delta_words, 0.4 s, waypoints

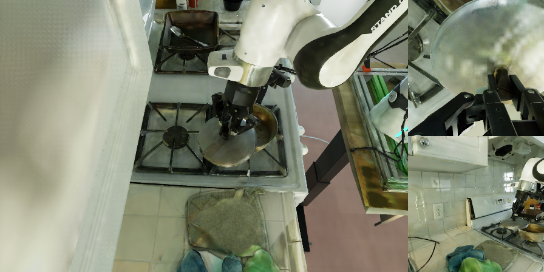R 54 567 367, -20 95 -23, 69 -3 -72, 20. Camera 715, 0 85 53, 100 1 0

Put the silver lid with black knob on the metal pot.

R right 49 down 3 away 50 tipaway 2 ccw 4 close 20
